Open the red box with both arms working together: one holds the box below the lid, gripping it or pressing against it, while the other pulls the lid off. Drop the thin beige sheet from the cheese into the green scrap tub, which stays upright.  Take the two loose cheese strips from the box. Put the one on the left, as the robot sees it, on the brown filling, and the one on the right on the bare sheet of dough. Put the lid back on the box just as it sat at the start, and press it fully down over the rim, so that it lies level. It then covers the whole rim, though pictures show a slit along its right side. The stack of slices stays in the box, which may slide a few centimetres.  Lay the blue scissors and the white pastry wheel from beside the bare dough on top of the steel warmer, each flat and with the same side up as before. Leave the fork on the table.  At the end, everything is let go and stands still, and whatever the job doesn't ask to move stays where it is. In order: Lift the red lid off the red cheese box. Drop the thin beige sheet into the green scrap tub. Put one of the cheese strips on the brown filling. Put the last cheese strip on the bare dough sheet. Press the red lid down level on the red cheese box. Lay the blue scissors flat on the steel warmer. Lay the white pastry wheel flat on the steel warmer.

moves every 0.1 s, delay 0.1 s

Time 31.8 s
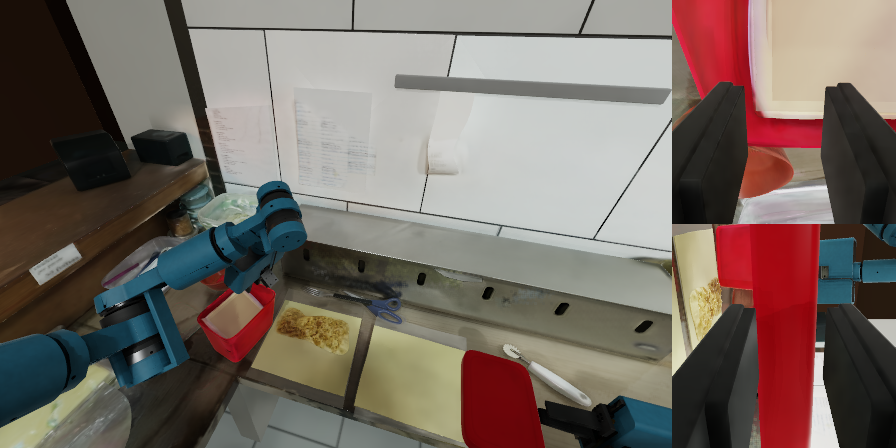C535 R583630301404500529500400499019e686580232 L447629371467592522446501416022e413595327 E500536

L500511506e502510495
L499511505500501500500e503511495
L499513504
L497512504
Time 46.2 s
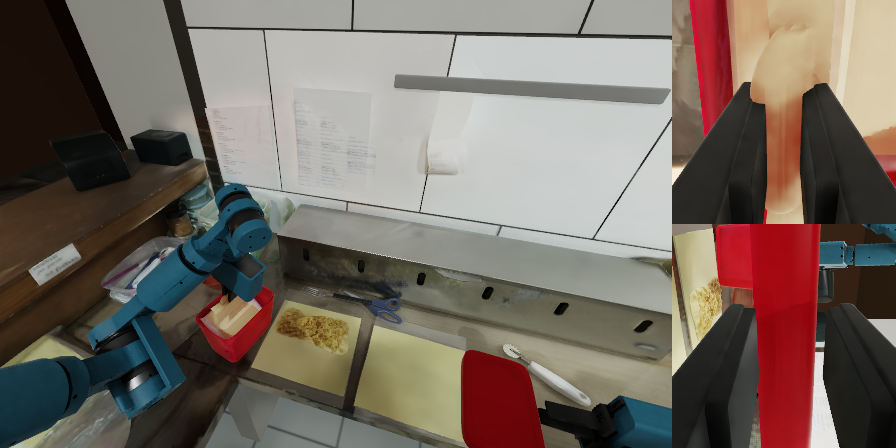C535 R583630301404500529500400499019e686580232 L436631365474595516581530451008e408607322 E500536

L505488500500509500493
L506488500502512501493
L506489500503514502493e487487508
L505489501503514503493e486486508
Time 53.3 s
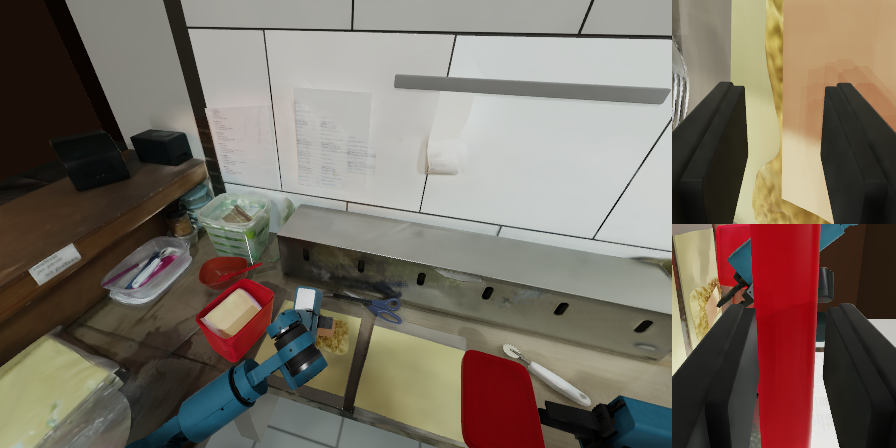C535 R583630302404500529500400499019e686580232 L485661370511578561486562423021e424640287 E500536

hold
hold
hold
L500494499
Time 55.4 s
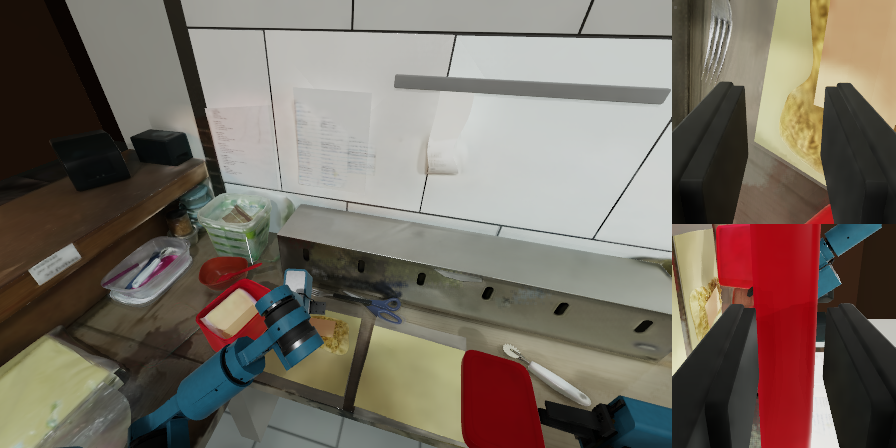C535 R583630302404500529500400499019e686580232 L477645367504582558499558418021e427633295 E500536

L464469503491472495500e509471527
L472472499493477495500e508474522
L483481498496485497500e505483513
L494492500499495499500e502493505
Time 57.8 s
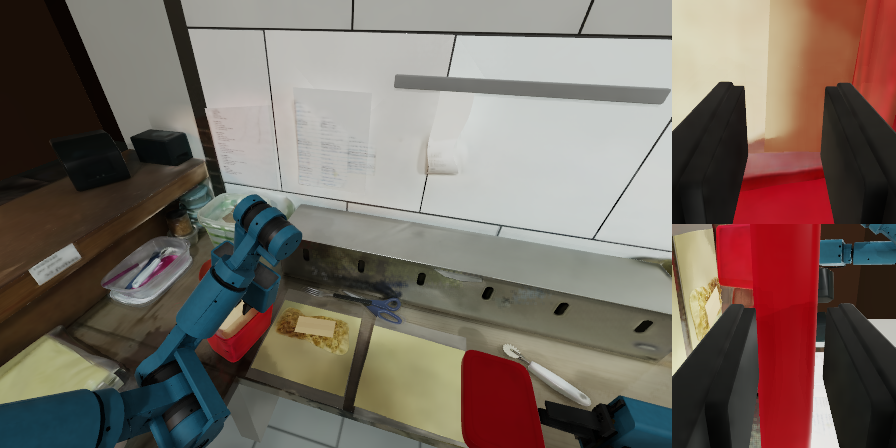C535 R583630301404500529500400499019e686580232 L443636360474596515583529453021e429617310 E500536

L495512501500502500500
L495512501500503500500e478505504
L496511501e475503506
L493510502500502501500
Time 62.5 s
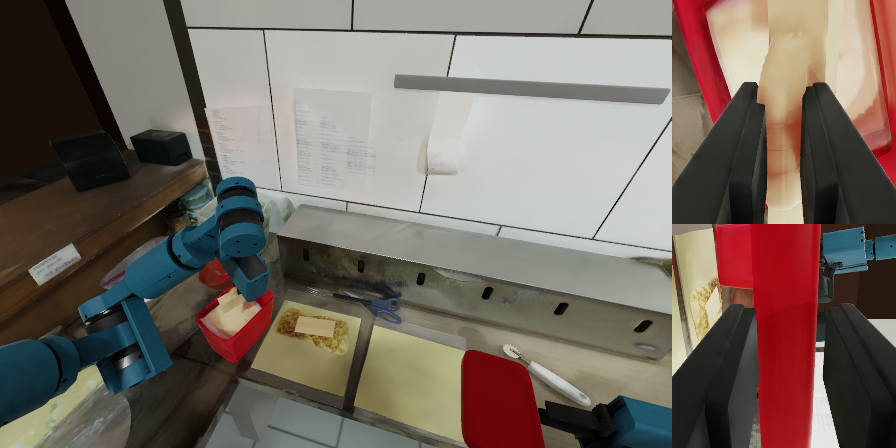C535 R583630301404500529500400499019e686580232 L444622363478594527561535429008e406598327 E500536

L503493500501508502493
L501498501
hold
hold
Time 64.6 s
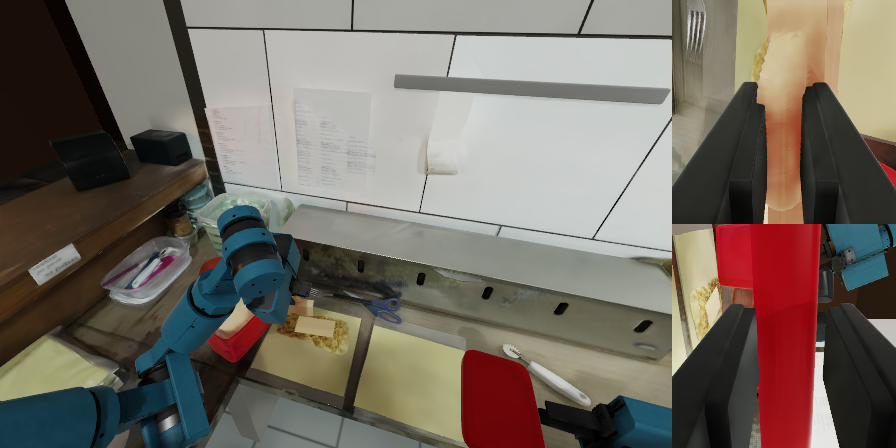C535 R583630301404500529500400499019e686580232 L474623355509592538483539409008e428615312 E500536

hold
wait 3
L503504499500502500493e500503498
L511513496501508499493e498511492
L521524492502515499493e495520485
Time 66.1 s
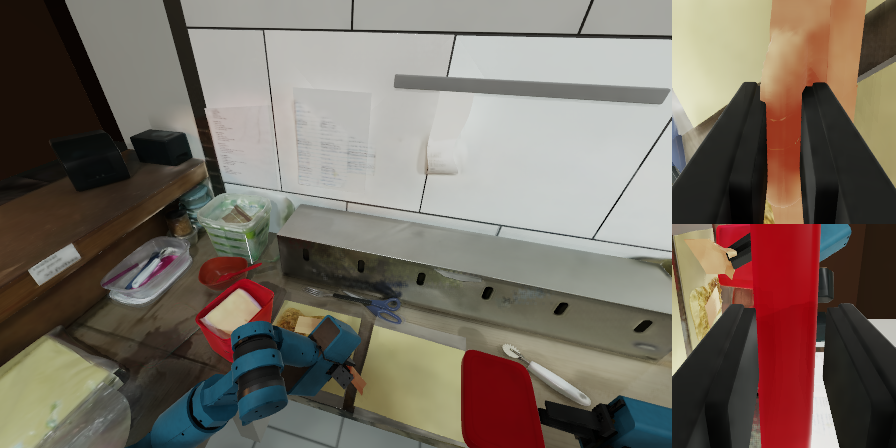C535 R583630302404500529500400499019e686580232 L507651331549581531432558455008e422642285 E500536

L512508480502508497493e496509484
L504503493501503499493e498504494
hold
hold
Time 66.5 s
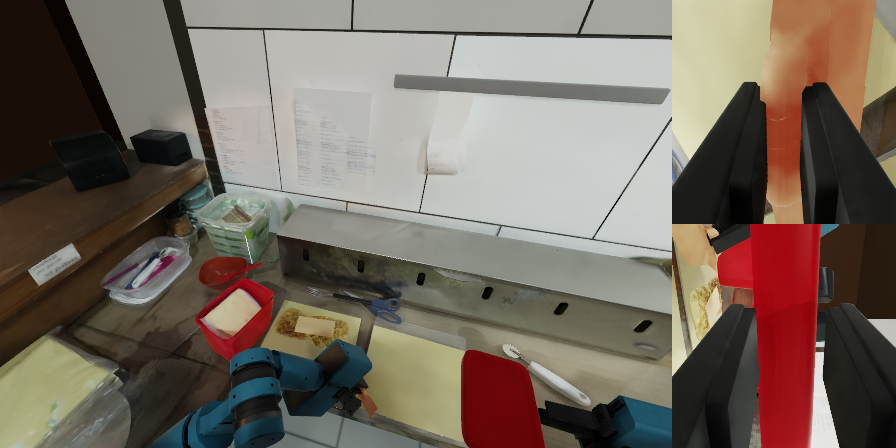C535 R583630302404500529500400499019e686580232 L511654324555579528430562465008e421646278 E500536

hold
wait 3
L504501502
L509503505
L510503506
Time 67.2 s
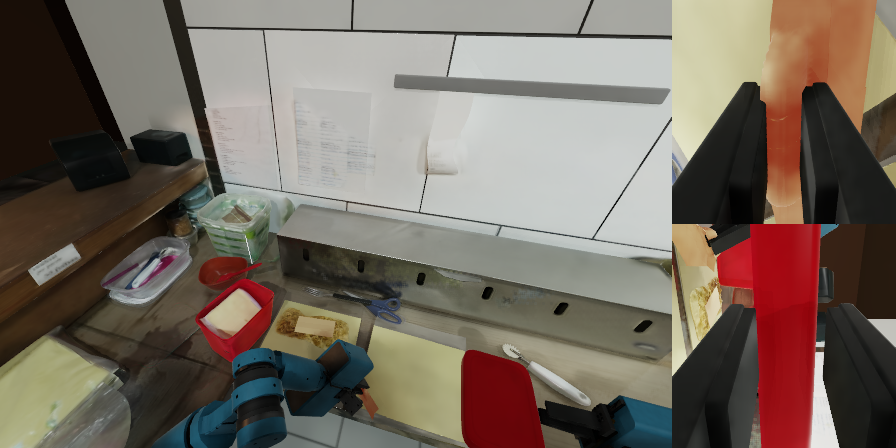C535 R583630302404500529500400499019e686580232 L513655324555579528429562465008e421645278 E500536

L510503505e512499494
L511503505e513500493
L511503504
L510503505
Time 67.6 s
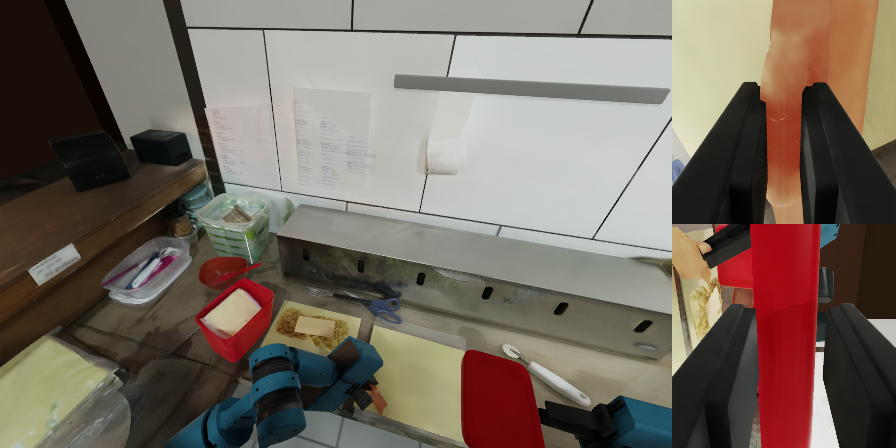C535 R583630302404500529500400499019e686580232 L517656327555579528429562465008e425644278 E500536

L510503506
L510503506
L510503506
L511503505
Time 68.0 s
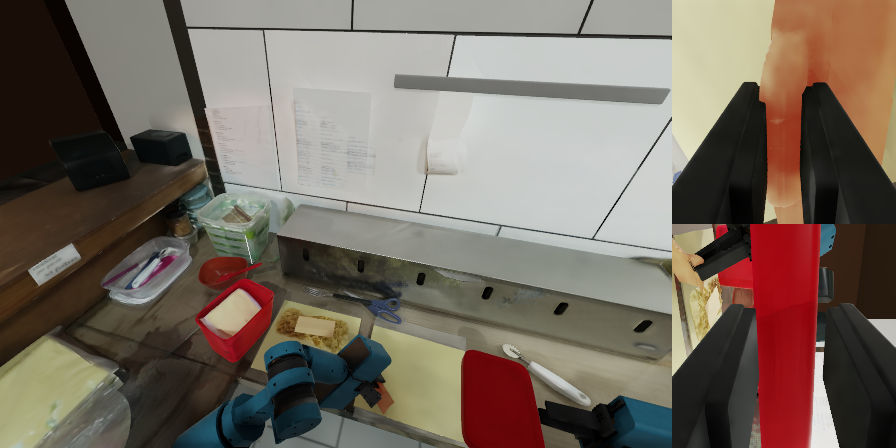C535 R583630302404500529500400499019e686580232 L522658329555579528429562465008e428643278 E500536

L511503505
L510503506
L510503506
L510503505
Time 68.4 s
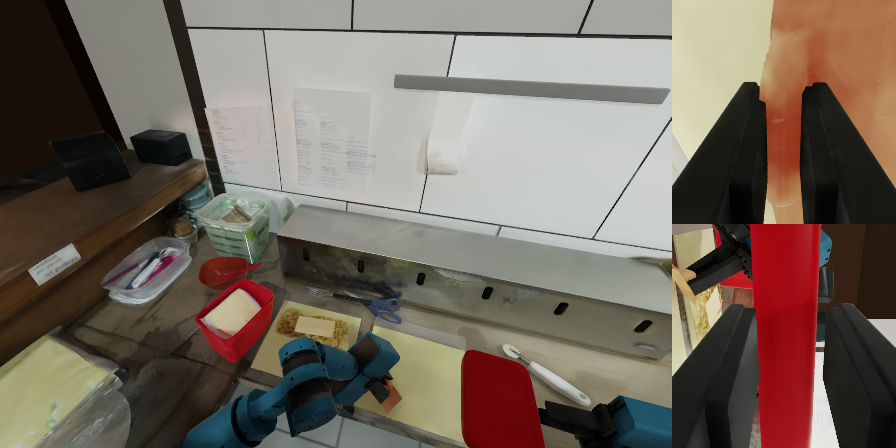C535 R583630302404500529500400499019e686580232 L526659331555579528429562465008e431642279 E500536

L510503505
L510503506
L510503506
L510504505
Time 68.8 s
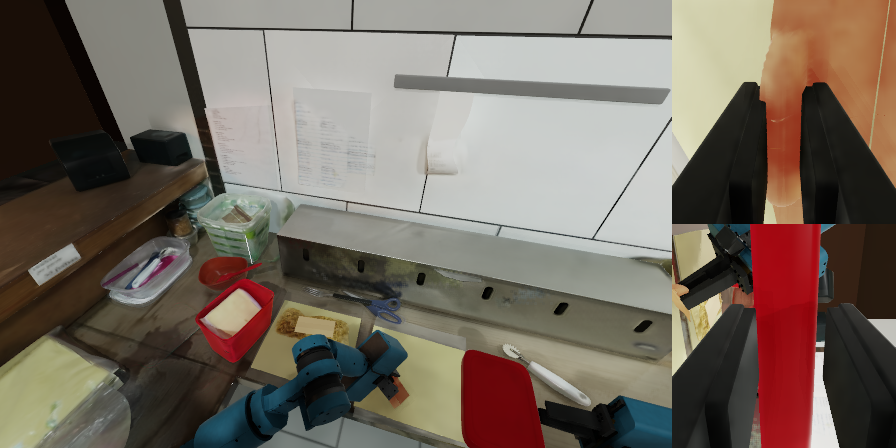C535 R583630302404500529500400499019e686580232 L531661333555579528429562465008e433640280 E500536

L510505505
L510506505
L509505505
L505503503500500500514e499497506
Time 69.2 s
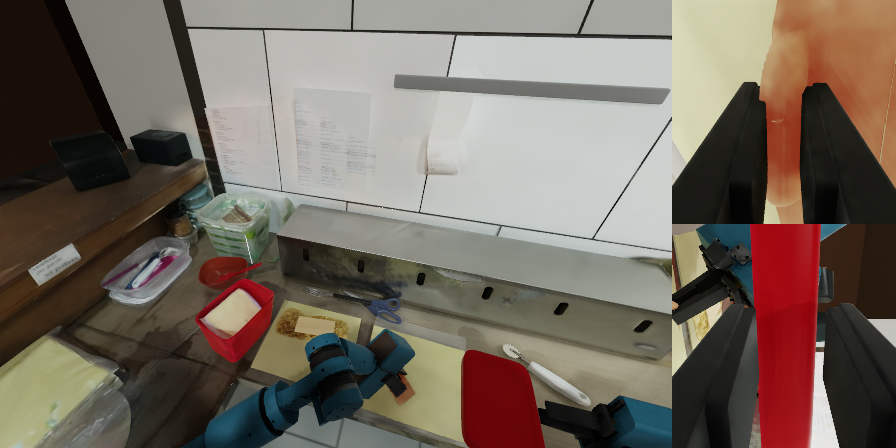C535 R583630302404500529500400499019e686580232 L535663335555579528429562465008e436639281 E500536

L501500501500500500514e497499505
L500500501501500500507
hold
hold
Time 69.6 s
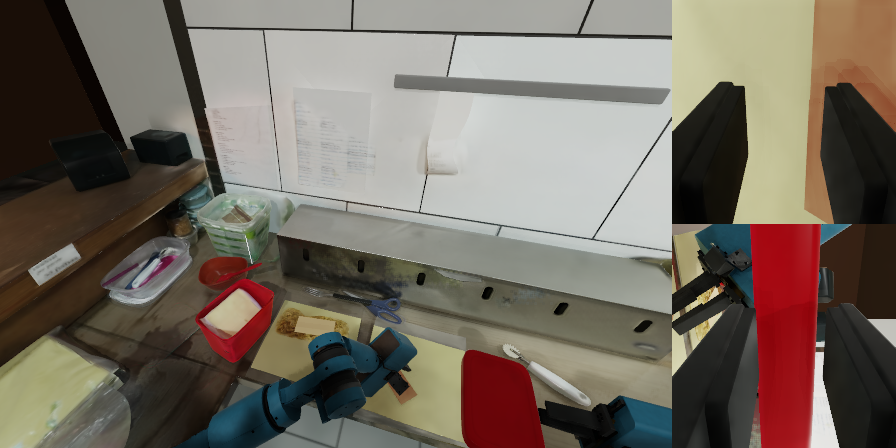C535 R583630302404500529500400499019e686580232 L536663336555578529430562465021e436638282 E500536

hold
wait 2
L498494499
L497488499
L497487499500500500512
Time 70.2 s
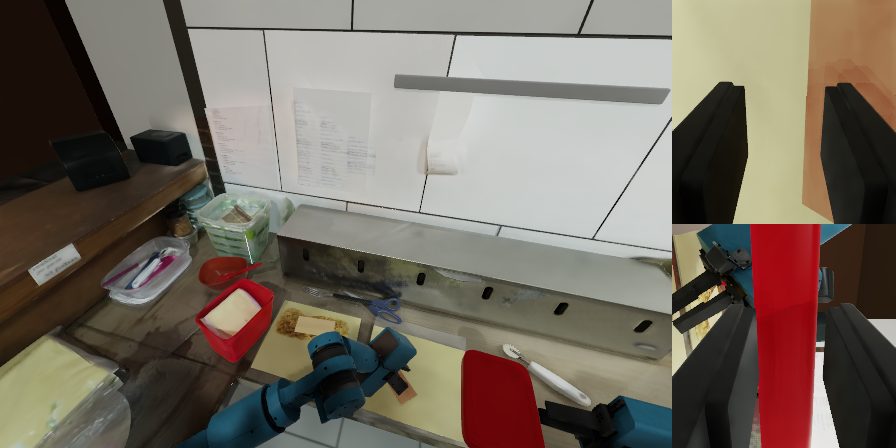C535 R583630302404500529500400499019e686580232 L536662336555579529430562465021e436638283 E500536

L497487498500500500512
L498487498500500500517
L497487498500500500513
L497487498500500500517e497496509
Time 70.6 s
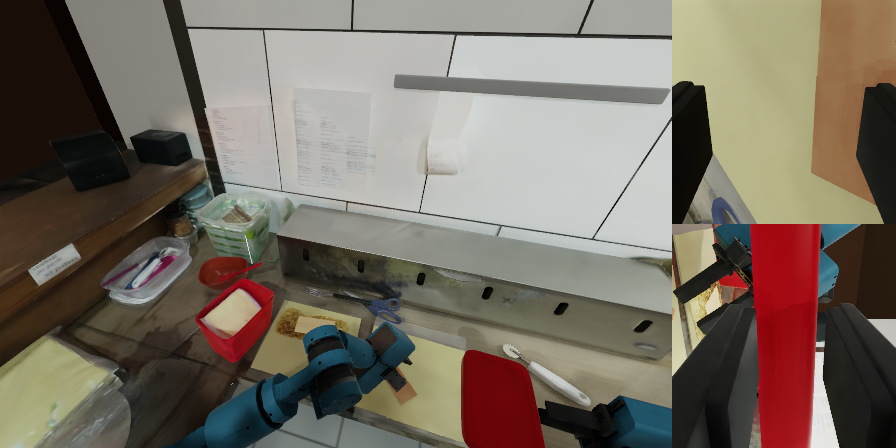C535 R583630302404500529500400499019e686580232 L534657335554579528429561465045e436637284 E500536

L497487499500500500513e496495510
L496487500500501500517
L497487498500501499513
L498492499
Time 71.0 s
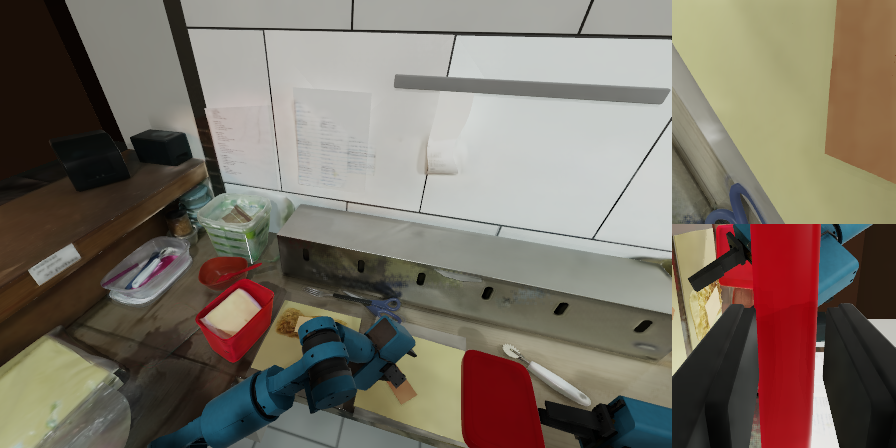C535 R583630302404500529500400499019e686580232 L533651334555579528429562465070e436635287 E500536

hold
hold
hold
L499501502500499501500e501499501
L495502506498496501500e500497504
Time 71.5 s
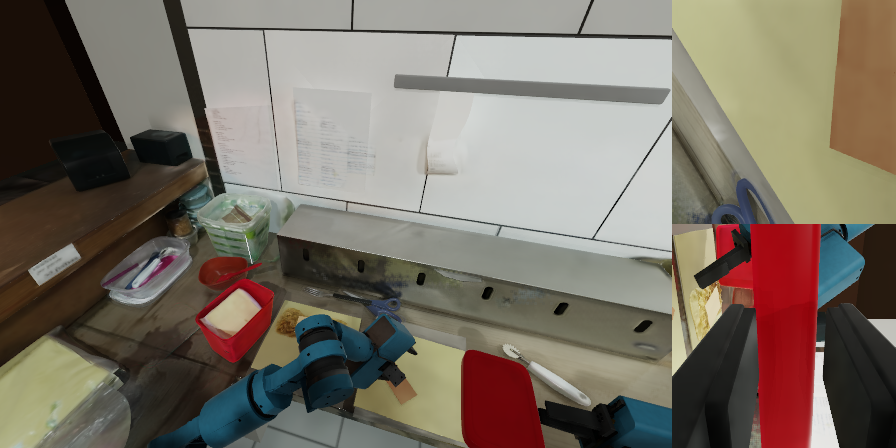C535 R583630302404500529500400499019e686580232 L532650334555579528429562465072e436635287 E500536

L489503510496493502500e497495508
L483504516494491503500e496493513
L478504521493488503500e494490516
L473503525492484504500e493488519
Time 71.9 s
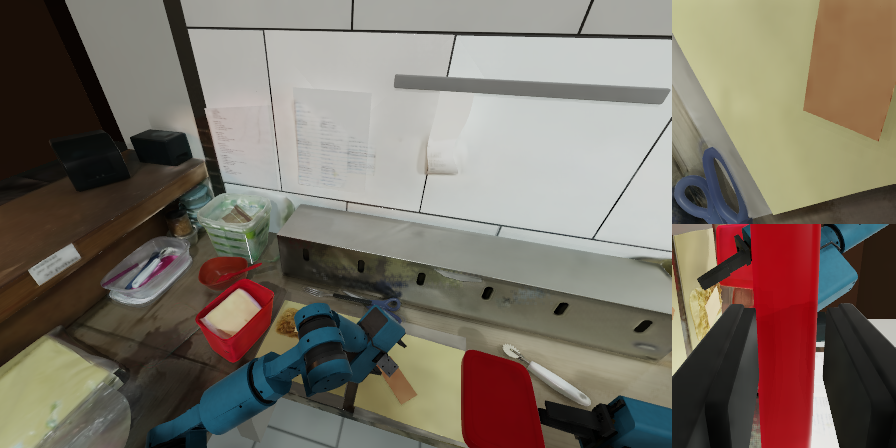C535 R583630302404500529500400499019e686580232 L527651339549582528433556452072e435632292 E500536

L469501529491482504500e493485522
L465498531490480504500e491482524
L460495532490477504500e490480526
L457491533490474504500e490477526
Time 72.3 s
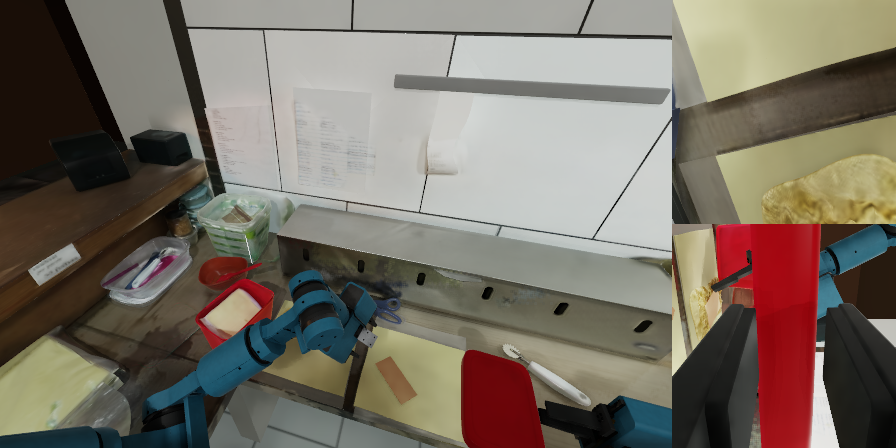C535 R583630301404500529500400499019e686580232 L512652352535590527448543426072e431626301 E500536

L456487532490473504500e490475527
L455482531490472503500e489472527
L454477529490470503500e489470526
L454473526491470503500e489469525
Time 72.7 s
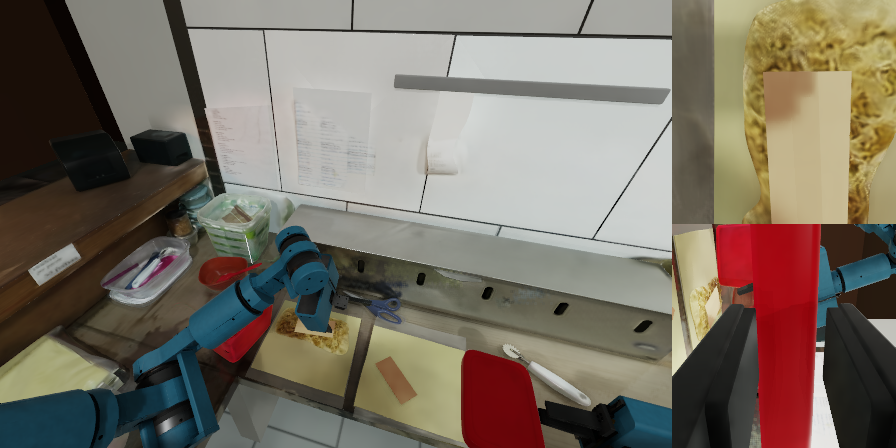C535 R583630301404500529500400499019e686580232 L493646365518596523484526405072e427615312 E500536

L456469523492470502500e488468523
L457466519493470501500e488467521
L460463516494471501500e488467519
L463463513493472501500e489466518
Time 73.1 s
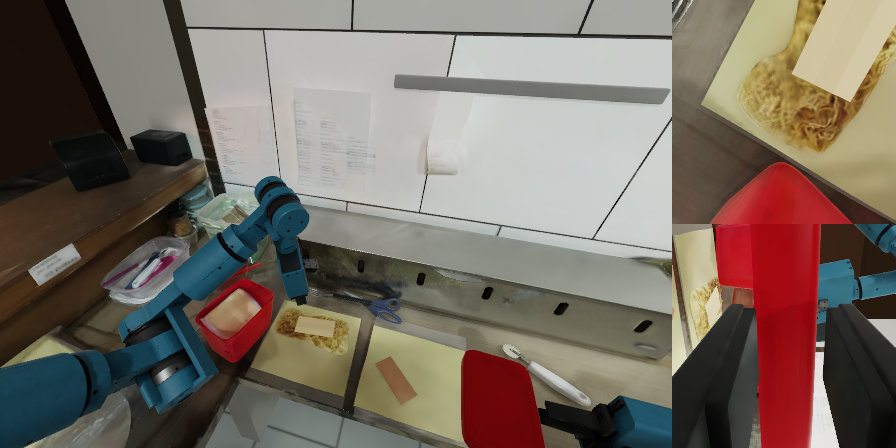C535 R583630301404500529500400499019e686580232 L473633374506599516530513405072e422601322 E500536

L466462510494474500500e490467515
L469463506495476500500e490470513
L473465503495477500500e491471511
L476466502496480500500e492473509
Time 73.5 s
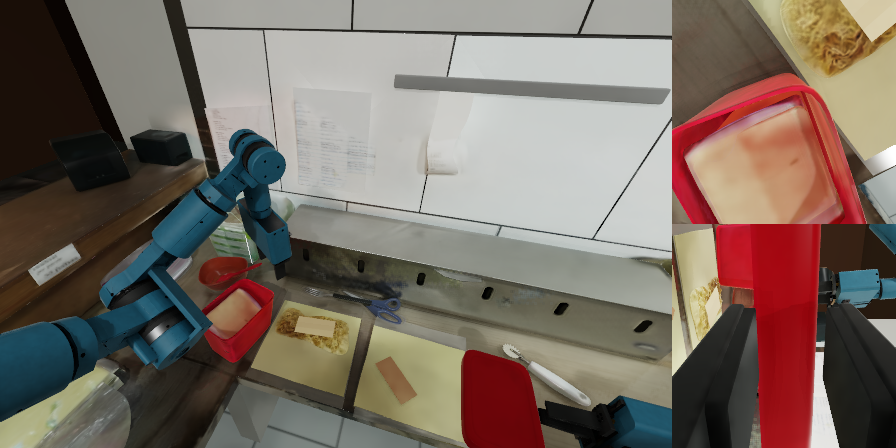C535 R583630301404500529500400499019e686580232 L459618377500600507565505424072e418588329 E500536

L480469501497483500500e493476507
L484474500497485500500e494479505
L487479499497489499500e495484504
L491485499498492499500e496489503
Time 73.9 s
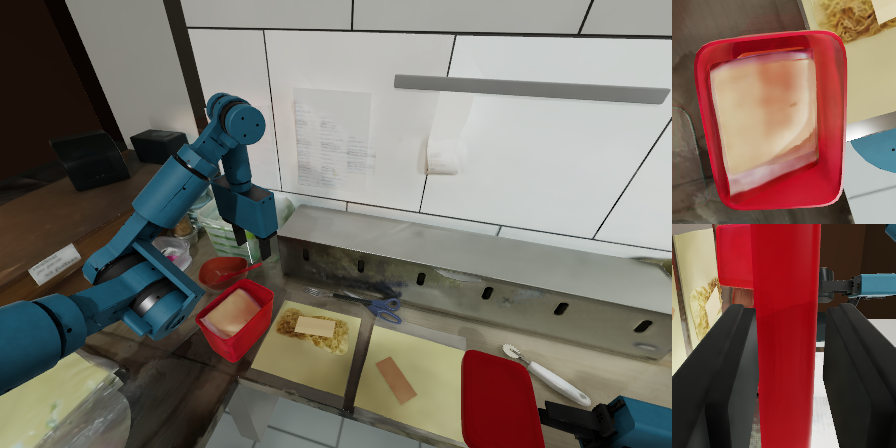C535 R583630301404500529500400499019e686580232 L450606377499600502582501442072e415578331 E500536

L495492499499496500500e498494501
L498497500e499498500
hold
hold
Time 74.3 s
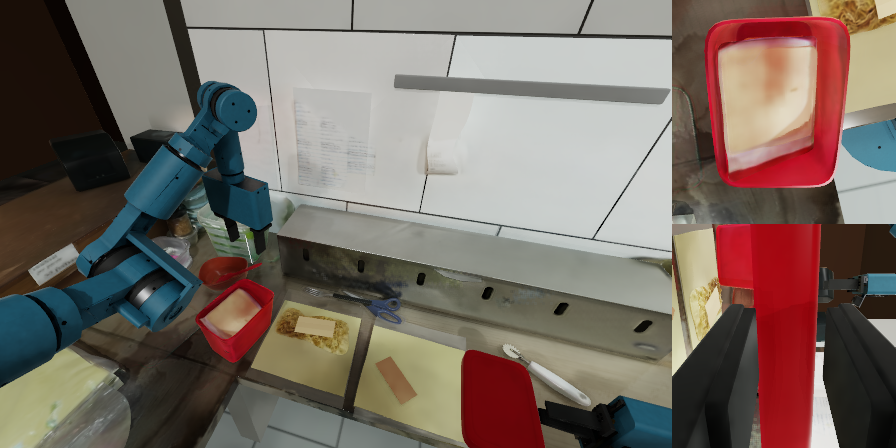C535 R583630301404500529500400499019e686580232 L448603377500600500585500447072e414575332 E500536

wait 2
R496501502e499503501
R486506507e497513505
R473512513500500499490e493526511
R460514520501499499490e488538516
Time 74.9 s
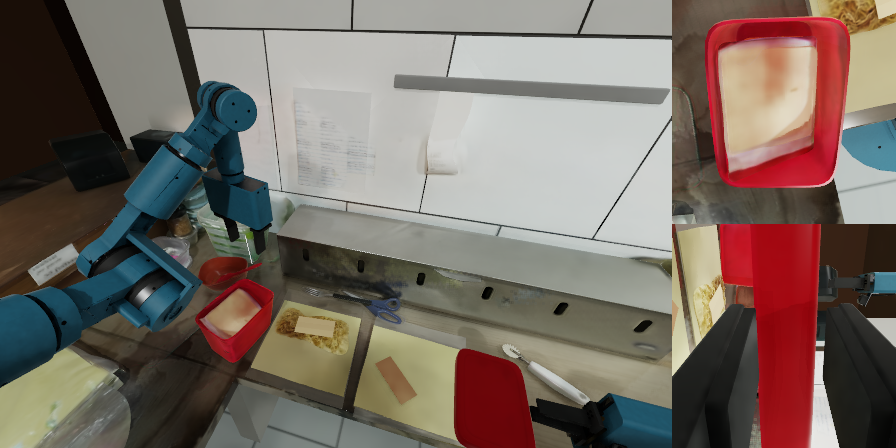C535 R579633304405501530499400499019e685584234 L448603377500600500585500447072e414575332 E500536

R449513526501499499490e482547522
R440510530502500499490e475551527
R433505533503501500490e468553532
R429498534503501500490e462552535
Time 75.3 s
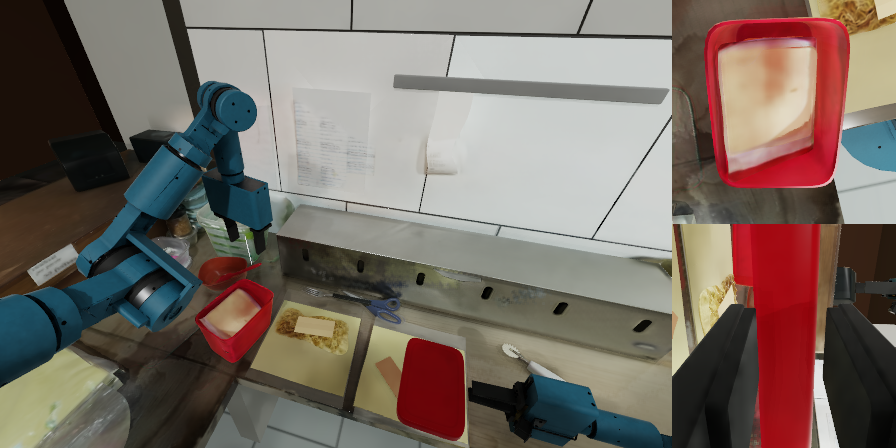C535 R557639316405504530495400498019e676604244 L448603377500600500585500447072e414575332 E500536

R430490534503502500490e457548536
R432482533503503501490e454542535
R436478530502503502490e453535534
R444475525502503502490e456528531
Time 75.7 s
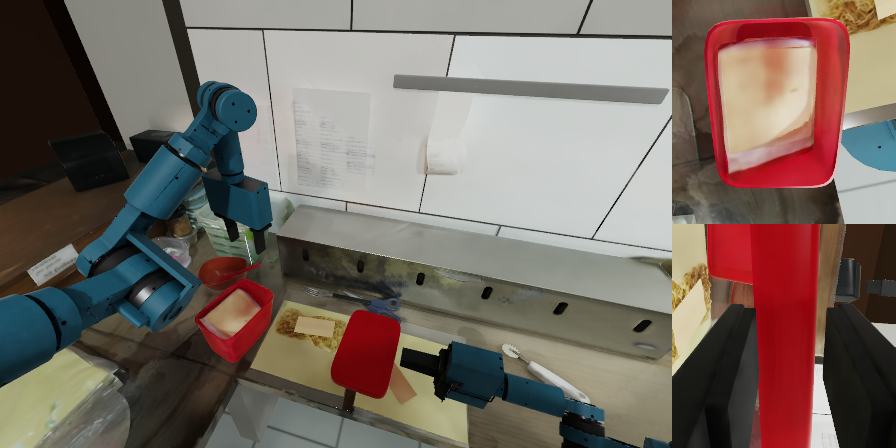C535 R527636332406503534494400494019e659623259 L448603377500600500585500447072e414575332 E500536

R454476519502503502490e462520525
R467480514501503502490e471514518
R481488507e483507510
R493494502e494502505
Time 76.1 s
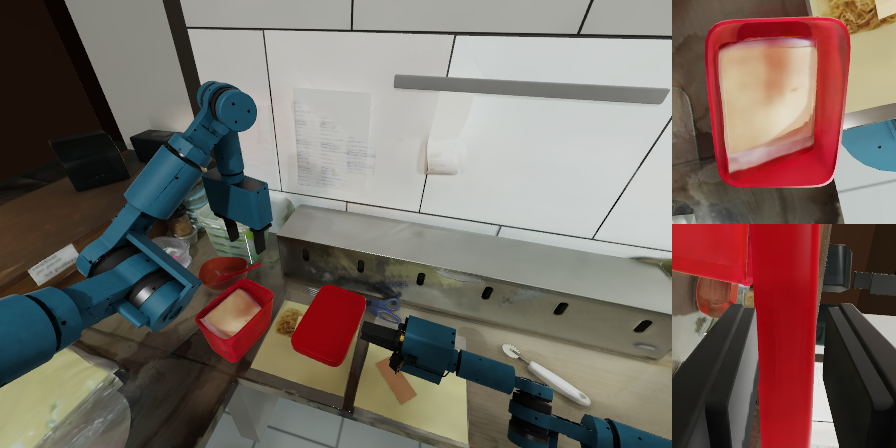C535 R510628340408501538496400493019e645631268 L448603377500600500585500447072e414575332 E500536

hold
hold
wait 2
R496501502e495502501
R485504508501501500490e482509503
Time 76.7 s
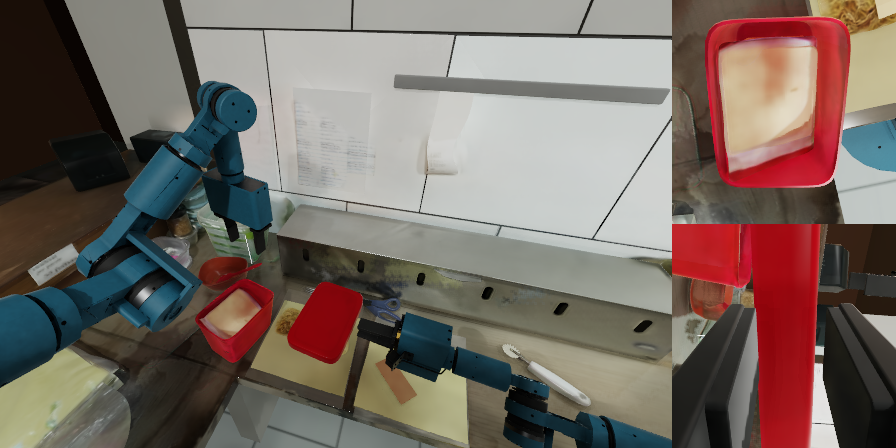C535 R509627340408501538496400493019e641633270 L448603377500600500585500447072e414575332 E500536

R471507516501503501490e465518505
R458508520501504502490e450523506
R448509520500505502490e438523505
R441508520498505502490e430521503
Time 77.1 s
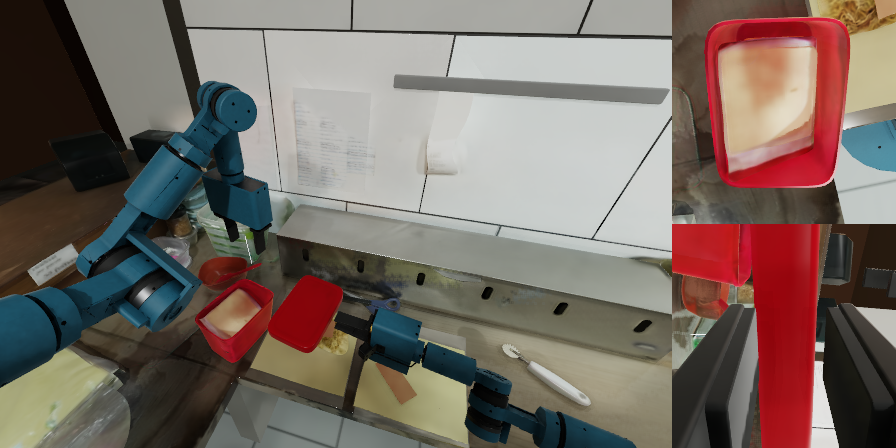C535 R495630348410499543497400491019e625639272 L448603377500600500585500447072e414575332 E500536

R436507516497504502490e426516500
R435504510497504502490e425512495
R439502505497504502490e429507490
R446500501496503501490e438502489
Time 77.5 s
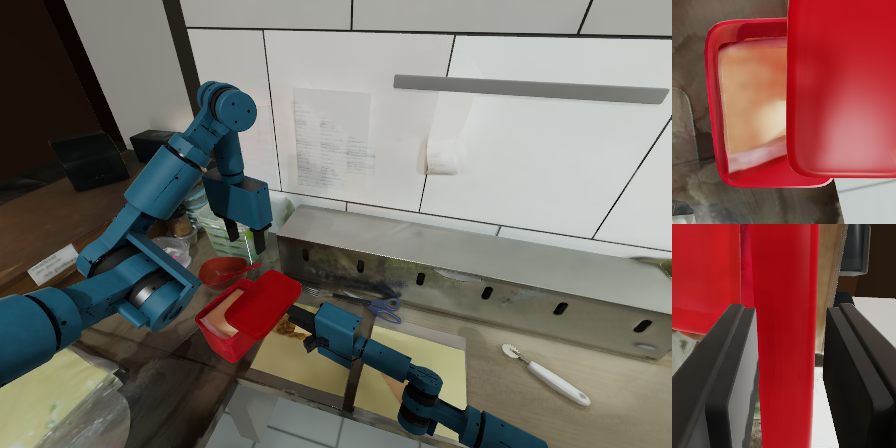C535 R469633355413499549498400495019e596646272 L448603377500600500585500447072e414575332 E500536

R458500498496502501490e453499491
R474497496e472499493
R491499499e490499498
hold
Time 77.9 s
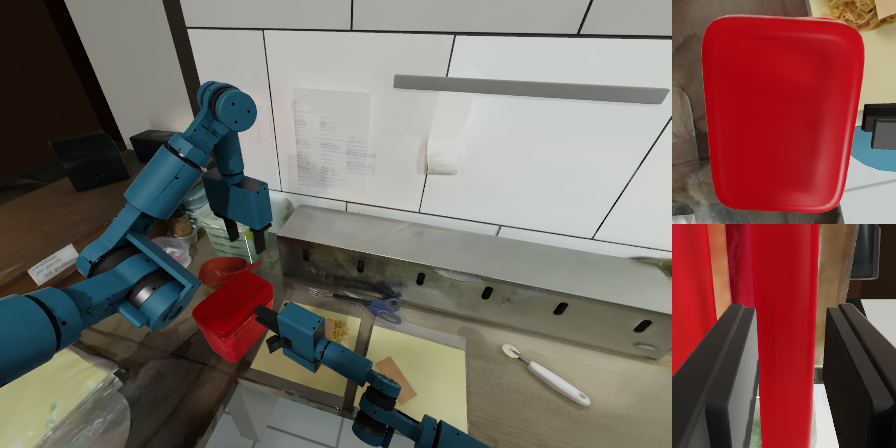C535 R454633355414500552500400499019e578646269 L448603377500600500585500447072e414575332 E500536

hold
hold
hold
R497501501500501500490 L498504498500499500460
R494503502500502500490 L496509496500499500460
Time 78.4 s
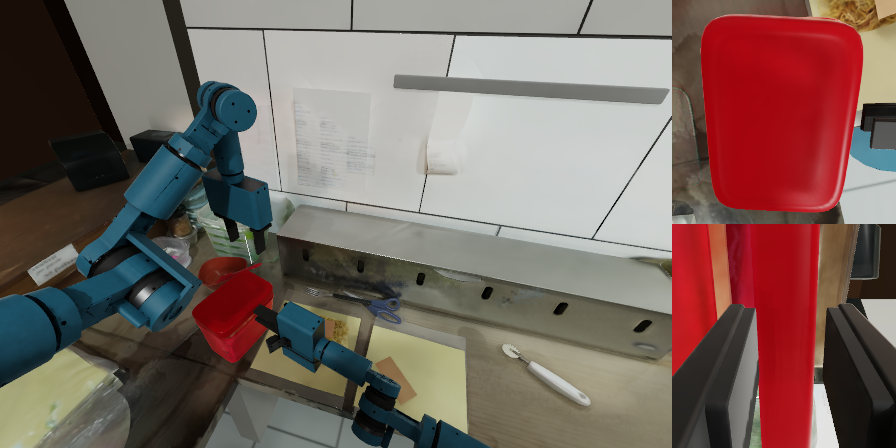C535 R454634355415500552500400499019e577646269 L448603377500600500585501447066e414576332 E500536

R494504501 L496511496500500500460
R496505501 L495512496500500500460
R498506501 L495512495500500500472e485509500
R500506500 L495511495500500500488e484507500
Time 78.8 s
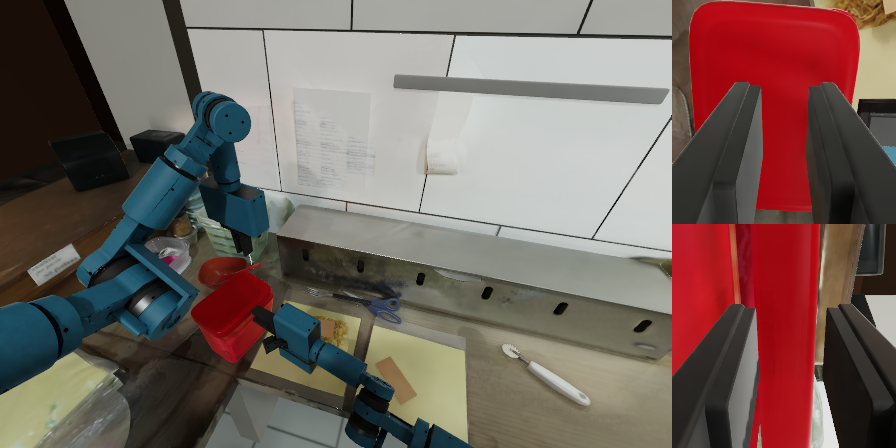C535 R452636356415500553500400499019e574646267 L446607375500600500585500448006e412580331 E500536

R500505500 L493511496
R500505500 L495511496
R500505500 L495511496
R499504500 L495511496
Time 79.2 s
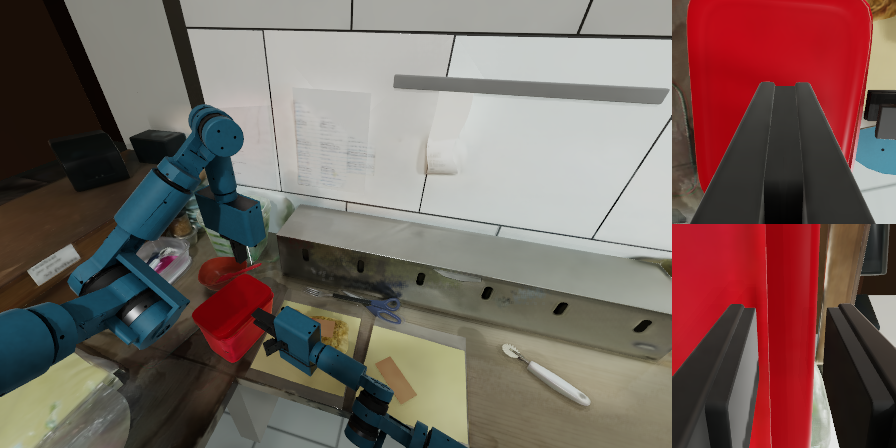C535 R452638356415500553500400500019e573646265 L444611374500600501585500448000e407584331 E500536

R499504500 L495511496e488508499
R500504500 L495511495e487507499
R500504500 L494511496
R500504500 L495512496
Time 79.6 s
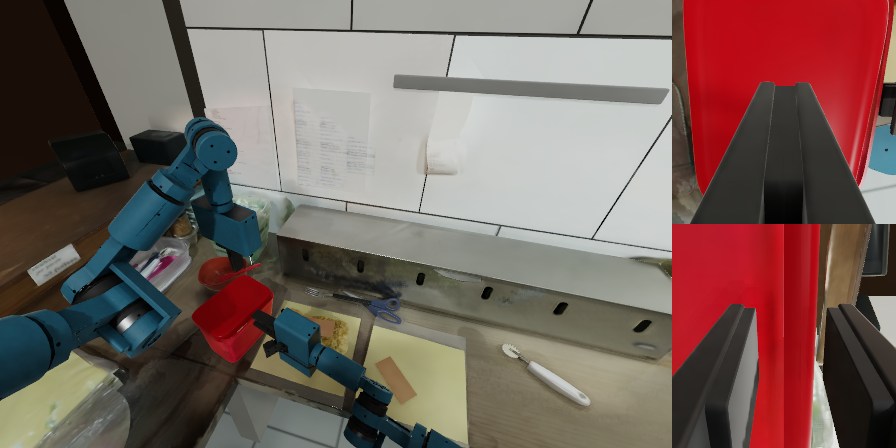C535 R451639356415499553500400499019e572647265 L442616372500600501585500448000e403588330 E500536

R500504500 L495511496
R500503500 L495511496
R500502500 L495511495
R500502500 L496511495
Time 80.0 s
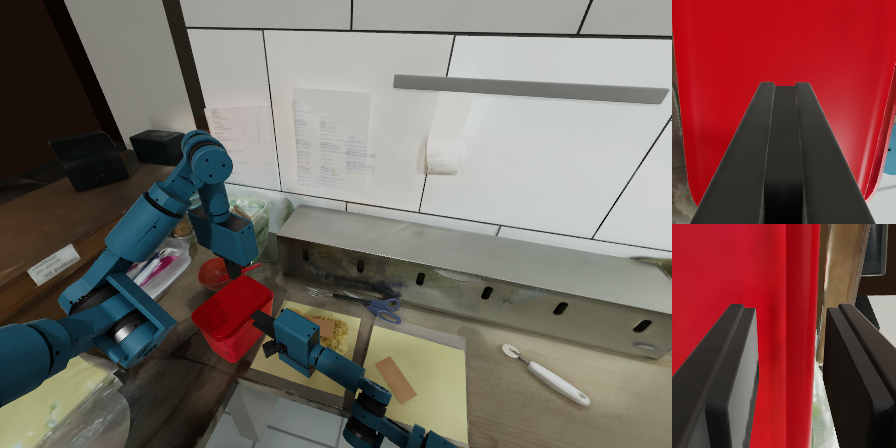C535 R451639356415499553501400499019e571647264 L440621370500600500585500448000e400593329 E500536

R500502500 L496511496
L496511497e490507497
L496512497e489506497
L495513496
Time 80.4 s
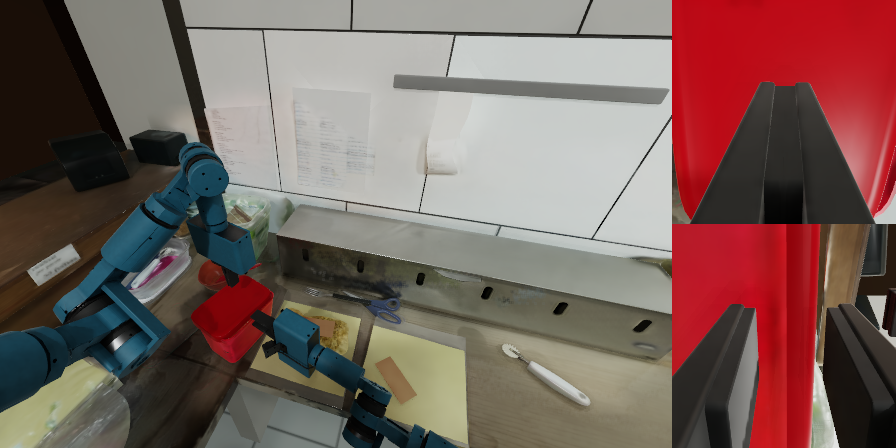C535 R451639356415499553501400499019e571647264 L438626369500600501585500448000e398597327 E500536

L497513497
L498513498
L498512498
L497512497
